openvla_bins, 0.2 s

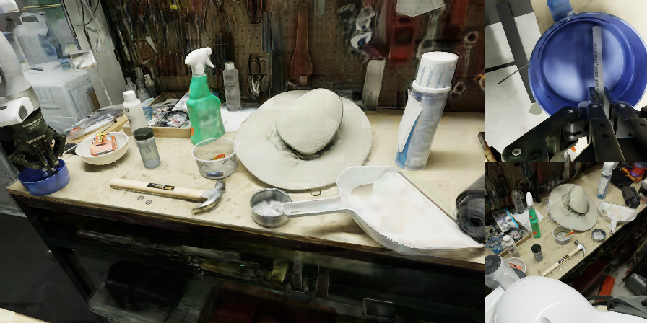R -486 26 740, 6 82 58, 50 -52 69, 8. Camera 441, -8 -83 -56

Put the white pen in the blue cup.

128 128 128 128 128 128 7
